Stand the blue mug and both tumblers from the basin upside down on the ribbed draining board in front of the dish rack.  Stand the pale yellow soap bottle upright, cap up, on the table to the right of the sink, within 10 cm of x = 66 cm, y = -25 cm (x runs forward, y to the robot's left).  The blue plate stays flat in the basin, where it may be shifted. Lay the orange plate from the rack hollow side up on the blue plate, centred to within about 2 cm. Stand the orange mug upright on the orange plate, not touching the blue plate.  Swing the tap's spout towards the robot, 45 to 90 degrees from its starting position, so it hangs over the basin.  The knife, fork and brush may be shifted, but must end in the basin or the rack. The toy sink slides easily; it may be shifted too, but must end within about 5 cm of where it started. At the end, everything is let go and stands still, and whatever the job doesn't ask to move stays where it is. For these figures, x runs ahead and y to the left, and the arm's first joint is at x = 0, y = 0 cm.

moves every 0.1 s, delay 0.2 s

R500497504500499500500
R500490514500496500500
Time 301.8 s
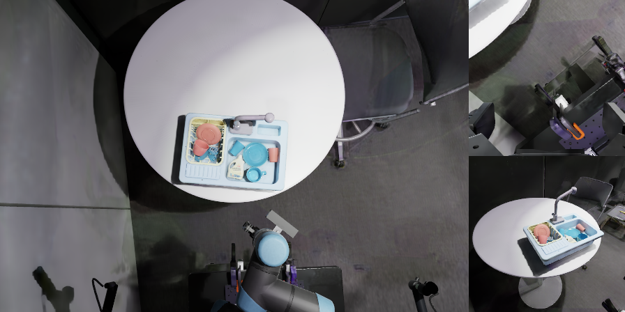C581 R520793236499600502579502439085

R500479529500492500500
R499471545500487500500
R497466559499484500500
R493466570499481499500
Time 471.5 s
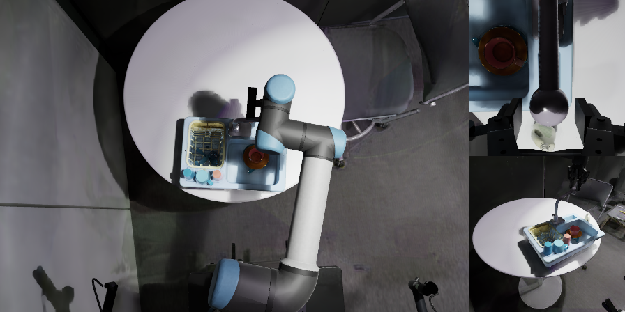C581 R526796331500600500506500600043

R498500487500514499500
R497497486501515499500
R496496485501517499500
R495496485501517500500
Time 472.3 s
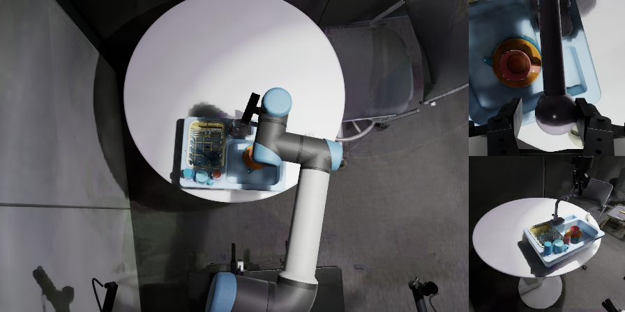C581 R524799322500600499538501592043

R491496486501516500500
R490496487500516500500
R489496487500517500500
R488497487501516500500
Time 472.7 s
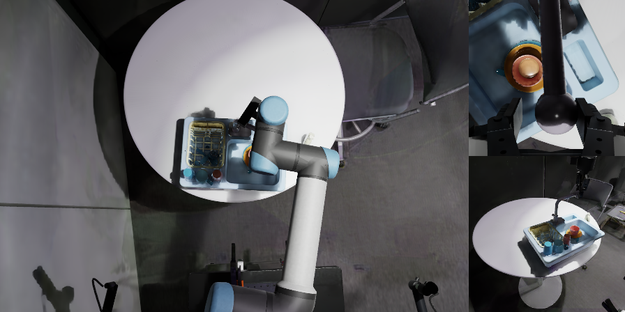C581 R521799317500600500556501583043

R488497488501516499500
R488497489501516499500
R487497489500516500500
R487497489501516500500
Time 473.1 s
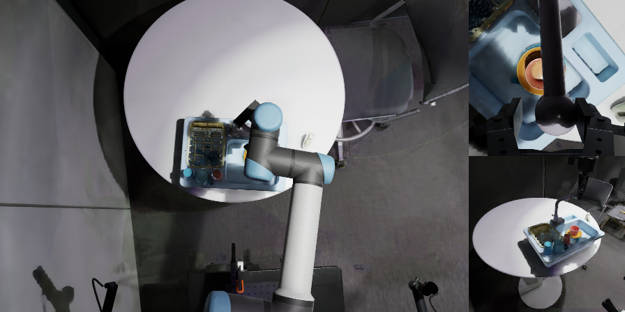C581 R517799313500600500572500569043

R486496490501516500500
R487496491501515499500
R490497494500510500500
R491497495500509500500
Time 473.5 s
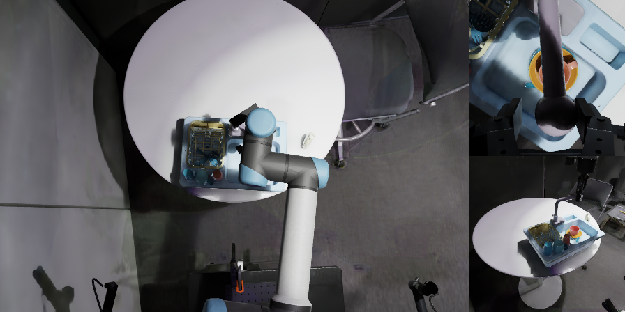C581 R513799310500600500585500553043

R491497495500509500500
R490497495501511500500
R493498496501507500500
R494497497501506500500
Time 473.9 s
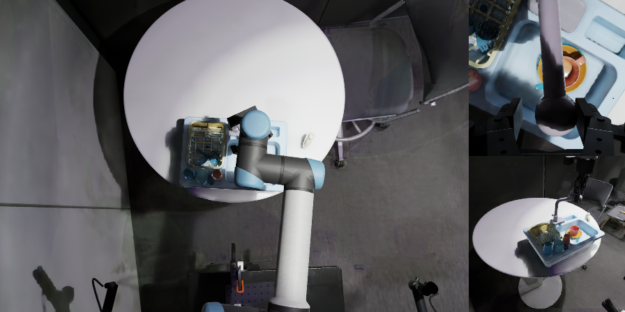C581 R510799308500600499591501542043

R494496497500506499500
R493495497500507499500
R494495497501506500500
R495491498501503500500
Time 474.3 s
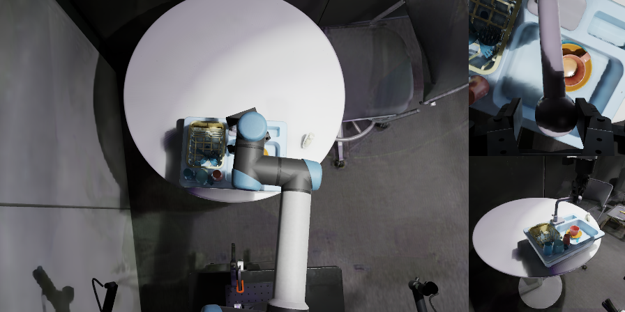C581 R508799307500600499594500534043

R497487498501502500500
R499483499
R500482500501500500500
R500486500
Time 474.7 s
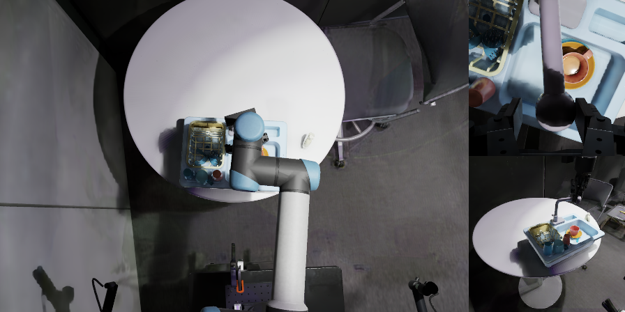C581 R507796307500600499595500530043

R500491500
R500496499
R500496499
R500496499
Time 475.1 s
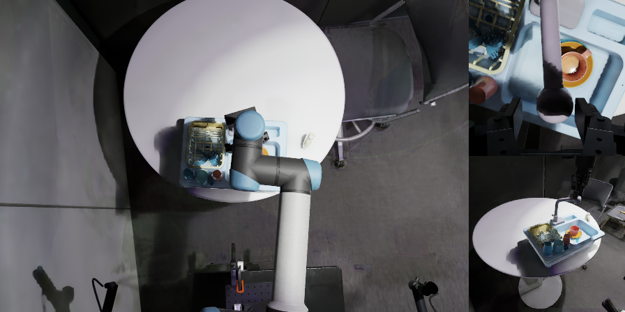C581 R507793307500600499595500530043

R500496500
R500497500
hold
hold
R500494500500499500540
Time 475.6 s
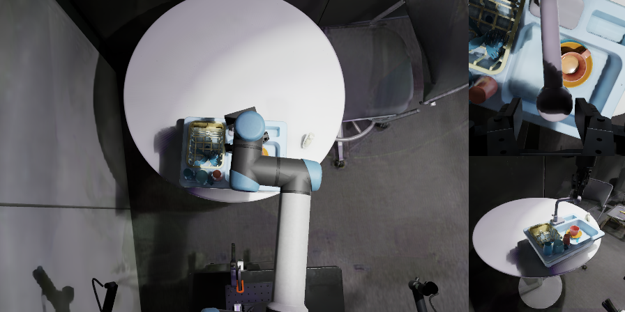C581 R507793307500600500595500530043

R501489500500499500540
R501485500500499500540
R501485500500499500528
R501485500500499500516
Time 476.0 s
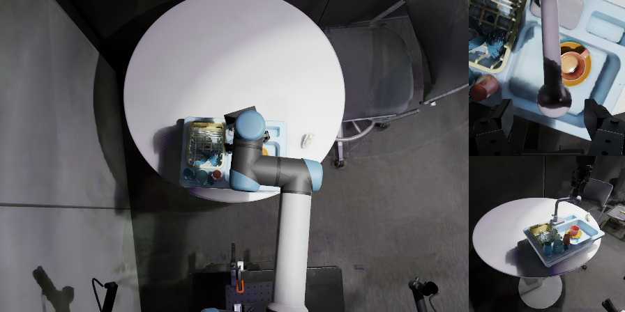C581 R507790307500600500595500531063

R501485501
R501485501
R501485501
R501486500
